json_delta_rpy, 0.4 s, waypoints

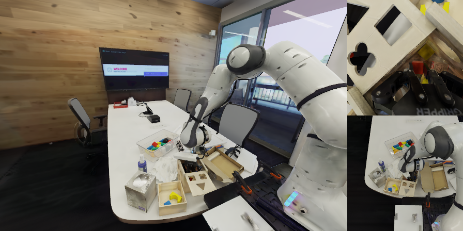R 374 234 45, -36 10 -93, 79 57 -25, 28. Camera -106 577 656, 86 -39 -34, -41 -91 2

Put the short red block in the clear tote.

{"arm": {"position": {"x": 24.5, "y": -4.4, "z": 149.7}, "rotation": {"roll": 5.3, "pitch": -1.3, "yaw": 5.1}, "grip": 0.21}}
